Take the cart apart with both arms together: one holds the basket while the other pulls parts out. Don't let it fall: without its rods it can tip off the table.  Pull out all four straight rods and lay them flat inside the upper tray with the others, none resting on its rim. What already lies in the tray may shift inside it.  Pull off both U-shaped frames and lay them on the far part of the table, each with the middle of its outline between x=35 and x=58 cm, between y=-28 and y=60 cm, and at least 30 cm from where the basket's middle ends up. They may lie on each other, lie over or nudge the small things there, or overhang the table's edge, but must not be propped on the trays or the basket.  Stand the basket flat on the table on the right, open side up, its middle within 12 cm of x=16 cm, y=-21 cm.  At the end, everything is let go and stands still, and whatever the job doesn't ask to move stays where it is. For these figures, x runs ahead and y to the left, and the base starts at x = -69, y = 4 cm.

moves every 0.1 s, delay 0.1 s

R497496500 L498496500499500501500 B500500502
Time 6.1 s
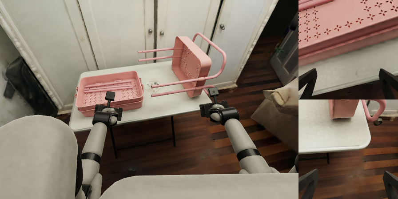C545 R581654387510564576598480503089e572603269 L442656384487565575598522498089e453603267

R493490501502499501500 L497493498498501502500
R482470501505496503500 L487473497495503506500
R473454501507494504500 L479457495493504509500
R465443501509492505500 L473441497492506511500
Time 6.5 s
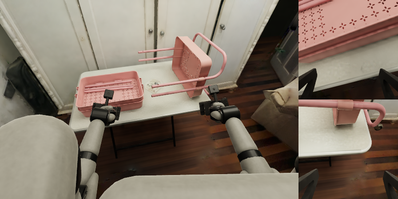C545 R577646388507561579598482505089e573603267 L439650382484569571596527495089e449601267

R462441500509492506500 L471438496490506512500
R462441498509491506500 L469438495490506513500
R462440499509491506500 L471437495490507513500
R462438499509492505500 L470438494489507513500
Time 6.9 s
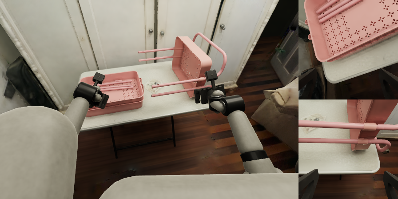C545 R563622388494550586598488514089e574604264 L427625381478575563590540484089e434589271

R461437499509492505500 L468436495489506513500
R461433501510491506500 L467434495490505513500
R462430503511492506500 L467434494490505513500
R460430502510491507500 L467434494490505513500
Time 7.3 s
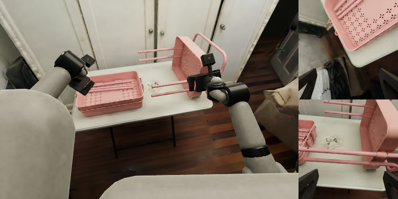C545 R550599387482540590597492523089e573603267 L416601378470579553580551469089e419565275

R460430501510491507500 L465433494490505513500
R461429501511492506500 L465435494491504513500
R459429501511491506500 L467436497493504512500
R460429500511491507500 L478455498496502508500
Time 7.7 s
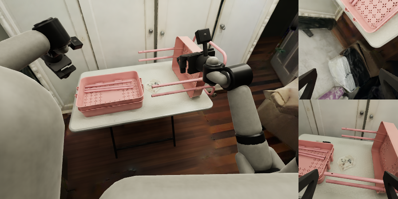C545 R535574388468526591594497534089e569600275 L405579375461581543568557454089e414536276

R462427500511492507500 L487472499499501504500
R463433499510492506500 L496492500
R466437499510493506500 L498505497
R477458499506496504500 L498505498
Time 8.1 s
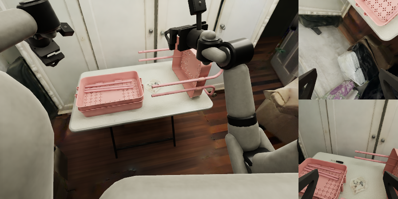C545 R521548388457511590590499543089e564595285 L401567376457580543564560452089e415526275

R486476499503497502500 L499503499e502495500
R495491500 L498504499e502495500
R496496500 L499501500
R497497499 L501498501
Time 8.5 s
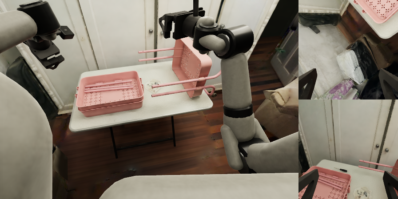C545 R517540388454506589589499546089e561591289 L400569375457580541564559452089e415525274

R497497499
R497497499
R497496499
R498497499 L500502500
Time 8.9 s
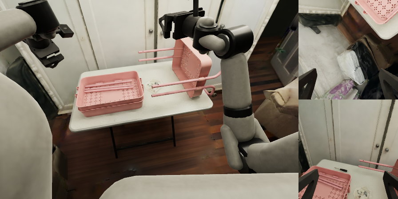C545 R516540388454506589589499546089e561591289 L400568375457580542564560452089e415525274

R498498499 L500502499
hold
hold
hold
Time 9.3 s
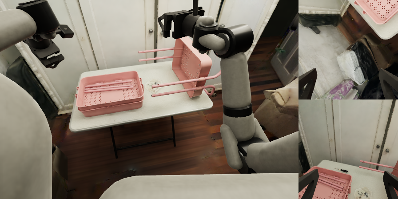C545 R516540388454506589589500546089e561591290 L401569375457580542564560452089e415525275

B504502494
B509503490
B514505485
B517507484
B518507483
B518508483
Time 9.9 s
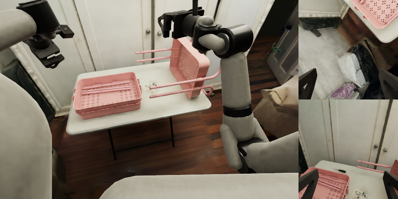C545 R516537392455506589589500545089e560588293 L401566381458580542563560451089e414522281

B518508483
B518508483
B518508483
B518507483
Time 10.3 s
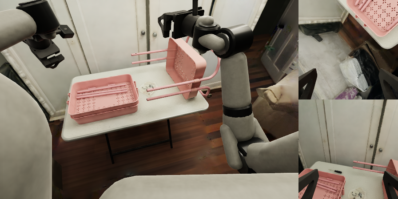C546 R517536389455506589589500545089e561587290 L402565378458580542563560451089e415521277

B518507483
B518507483
B518508484
B518508484
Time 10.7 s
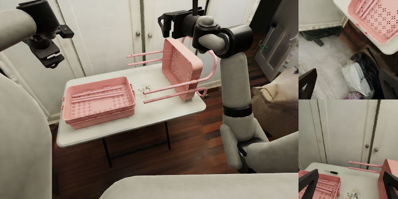C546 R518541389453506588588500547089e564593291 L403570375457580542564560452089e418526275

B518508484
B518508484
B518508483
B518508483
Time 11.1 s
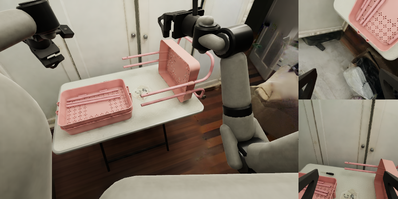C545 R517540388454506589589500546089e561592290 L402569376457580542564560451089e416525276

B519508483
B519508483
B518508483
B518508483
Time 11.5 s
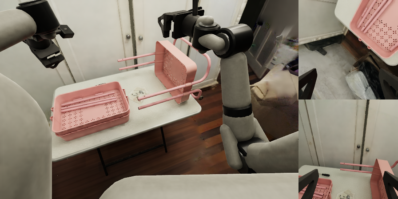C545 R515540386454506589589500546089e560592288 L400570374457580542564560451089e414525273

B518508483
B518507484
B518507484
B518508484
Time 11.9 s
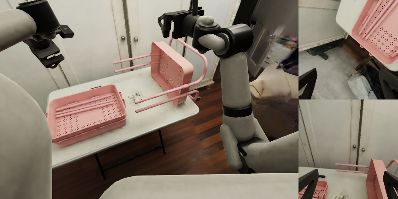C544 R519538389454506589589500546089e564589290 L404567377457580542564560451089e418523276

B518508483
B518508483
B518508483
B518508483
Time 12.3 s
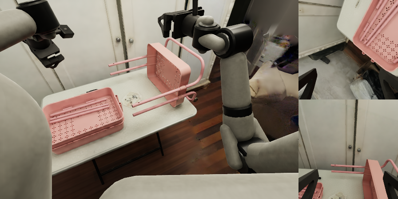C546 R520536388454506589589500546089e565587290 L405565376457580542564560451089e419521275

B518508483
B518508483
B518508484
B518508484
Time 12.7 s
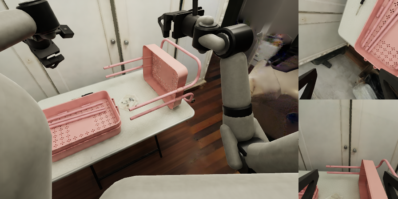C545 R517540390454506589589500546089e562591291 L402569378457580542564560451089e416525277

B518508484
B518508483
B518508483
B518508483
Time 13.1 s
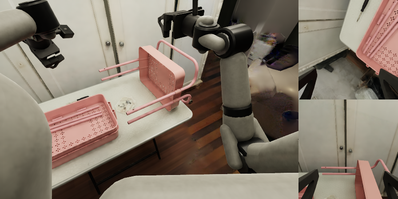C545 R519539389455506589589500545089e563591291 L403569378458580542564560451089e417524277

B518508483
B518508483
B518508483
B518508484
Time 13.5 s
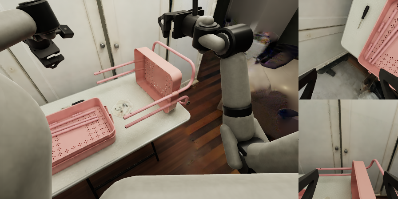C545 R518540387453506588588500547089e563591289 L403569374457580542564560452089e417525273

B518508484
B518508484
B518508483
B517508483
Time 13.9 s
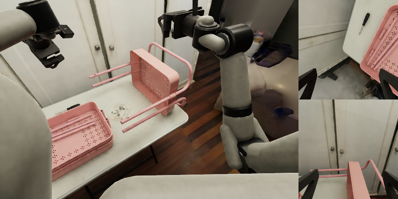C546 R517542387454506588589500546089e562593289 L402571375457580542564560452089e416527274

B517508483
B517508483
B518508483
B518508484
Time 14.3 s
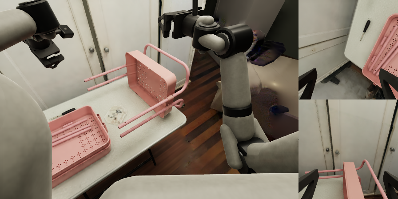C545 R517540390454506589589500546089e562592292 L402569378457580542564560451089e416525277

B518508484
B518507483
B518507483
B518507483
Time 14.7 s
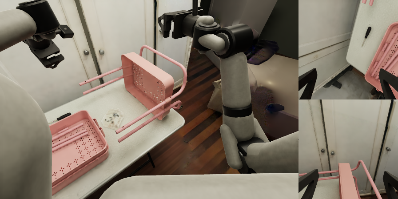C545 R518539388454506589589500546089e563591289 L403568376457580542564560451089e417524275

B518507483
B519507483
B519506484
B519506484
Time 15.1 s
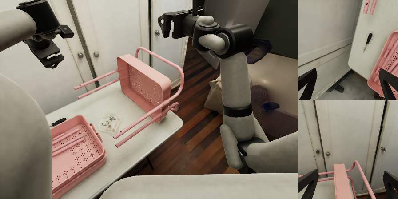C545 R516534390453506588588500547089e562586293 L401564377457580541565560452089e416519276

B519506484
B518506483
B518507483
B518507483
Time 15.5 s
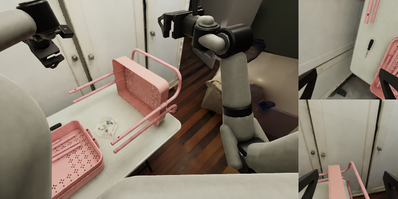C545 R517538388454506588589500547089e563590290 L402568375457580542564560452089e417523275

B519507483
B519506483
B519506483
B519506484
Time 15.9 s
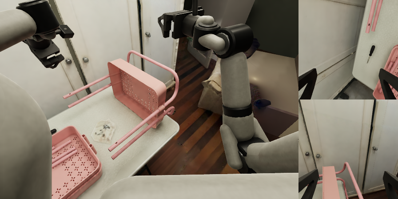C545 R517538390455506589589500545089e561590292 L402567379458580542564560451089e415523278

B518506484
B518507484
B518507483
B519507483
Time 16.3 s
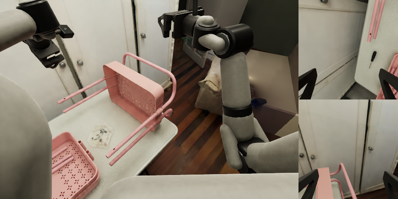C546 R516542393454506589589500546089e560594295 L400571380457580542564560451089e415527280

B519507483
B519506483
B519506483
B519506483
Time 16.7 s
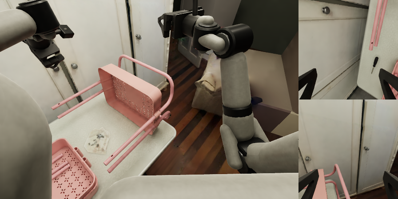C545 R517540390454506588589500546089e562591292 L402569377457580542564560452089e416525277

B518507483
B518507484
B518507484
B519506484
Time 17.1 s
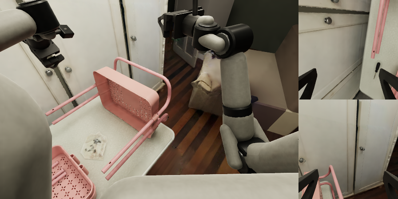C545 R517540387454506589589500546089e562591288 L402569375457580542564560451089e416525274

B514505488
B510503493
B505501497
hold
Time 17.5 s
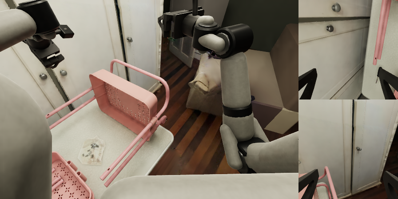C545 R516541388453506588588500547089e562593290 L401570375457580541564560452089e416526274

hold
hold
R500507500e500507500 L500507500e500507501
R500514500e500515500 L500514500e500514501
R500520500e500521501 L500521500e501519501
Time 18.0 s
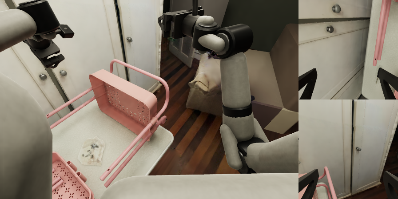C545 R516541388453506588588499547089e562593290 L401571375457580542565560452089e416527274

R500525500e500525501 L499524500e501522500
R500525500e500525500 L499524500e501524501
R500524501e500524501 L500521501e501522500
R500524500e500526502 L501522501e502523500
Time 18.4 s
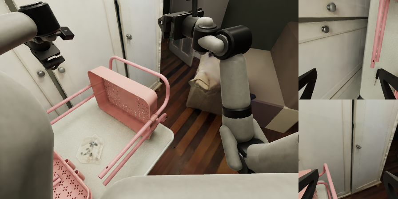C545 R521543388454506589589499546089e566594289 L406573375457580542564559452089e420528275

R500523500e500525502 L501522501e501523500
R500522500e500524501 L500523501e501524501
R500521500e500523501 L501523500e501523500
R501524500e500525502 L500522500e501523500
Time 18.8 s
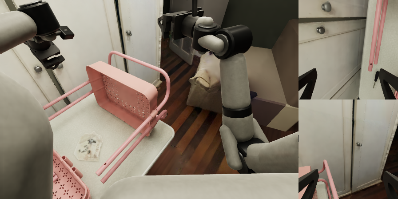C546 R516543388453506588588499547089e562594290 L401572374457580541565559452089e416528274

R501524500e500525501 L501523501e501523500
R501523500e500524502 L500522500e501522500
R500524500e500526502 L500523500e502523500
R500524500e500525502 L500523500e501523500
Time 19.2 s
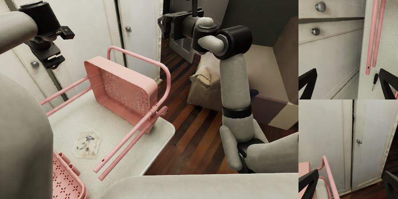C545 R518541386453506588588499547089e564592288 L404570373457580542564560452089e418526272

R501522500e500523501 L500524500e501523501
R501522500e500523502 L500523500e501522501
R501524500e500525502 L500522500e501523500
R500524501e500525501 L500522501e501524501
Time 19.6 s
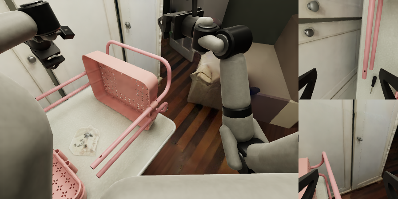C545 R515540389454506588589499546089e560592290 L400570376457580542564559451089e414525276

R500523501e500524502 L500522500e501522500
R500523500e500526503 L500524500e502523500
R500522499e500525502 L499524500e501523500
R501522500e500524500 L500524501e501524501
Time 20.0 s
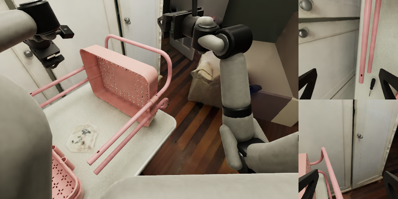C545 R517542386453506588588499547089e563593288 L402571373457580542564560452089e417527273

R501522501e500523501 L501522501e501522501
R500524500e500525501 L501522501e501523500
R500523500e500524500 L501522501e501523501
R501516500e500518501 L501516501e501516500
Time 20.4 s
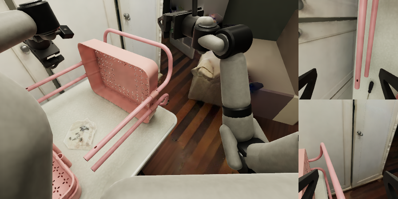C545 R513543392453506588588499547089e559595295 L398573378456580541565560453089e413528278

R500512500e500513502 L501512500e501511500
R500507500e501509502 L501506501e501507500
R500507500e500508502 L501504501e502505500
R500507500e500508502 L502505500e502505500
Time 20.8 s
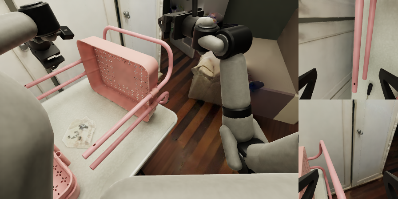C545 R516542385454506589589499546089e561593286 L400571372457580542564560452089e415527272

R500507500e501509503 L502505500e502505500
R500506500e501509504 L500504500e502505500
R500506500e501508503 L500504501e502506500
R501505501e500506500 L500504501e501505501
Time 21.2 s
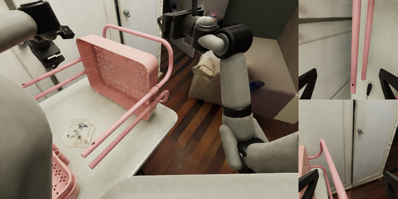C545 R516541388453506588588499547089e562593290 L402571374457580541564560452089e417526274

R501504500e500505500 L500503501e501504501
R501505500e500506500 L500504501e501504501
R501505501e500506501 L500505501e501505500
R501506501e500507501 L500504501e501505500
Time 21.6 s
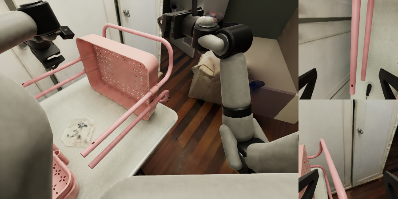C545 R517541388453506588588499547089e562593290 L402571374457580541565559452089e416527274

R501506500e500508502 L501503501e501505500
R500506500e501508502 L501503501e502504500
R500507500e501508503 L500504501e502504500
R500506500e500508502 L500504501e501506500
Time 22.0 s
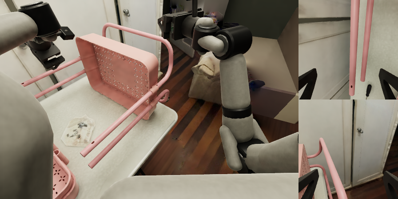C545 R517542388453506588588499547089e562593289 L402572374457580541564560452089e416527274

R501505500e500506500 L502504502e501506501
R501505500e500505500 L501504502e501505501
R501505500e500505500 L502505501e501504501
R502505501e500505501 L502503501e501503500
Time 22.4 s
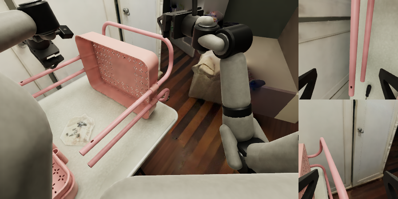C545 R515545390453506588588499547089e561596292 L400574377456580541565560453089e415530276

R501505501e500505501 L502501501e501502500
R501504500e500504501 L502501501e501502500
R501503500e500504501 L501501501e501502500
R501504501e500504501 L501501501e501502500
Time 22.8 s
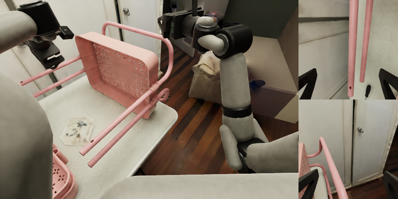C545 R515545390453506588588499547089e561597292 L400575377457580541565559452089e415530276

R500503500
hold
hold
hold
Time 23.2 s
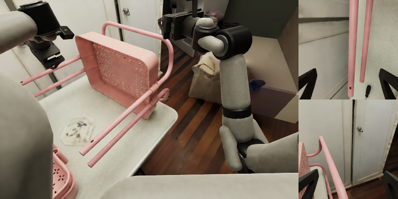C545 R515546390453506588588500547089e561597292 L400575377457580541565560452089e415531276

hold
R496501500499499499500 L500502501500500501495
R492503500498498499500 L500502501500500501495
R477506499493494495500 L500505500500500500490
R463509498488491491500 L500507501500500500493
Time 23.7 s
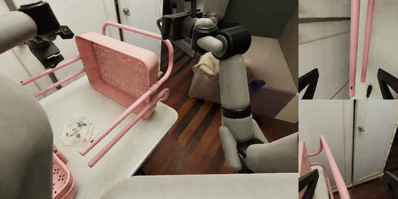C545 R514548390452510587588499548089e560596293 L400575377456580542564560452083e415531276

R452506497486488489500 L500509502499500500491
R448504496485487488500 L500508503500500500495
R448507496484487487500 L500508503500500500491
R447506495485487488500 L500510502500500500494
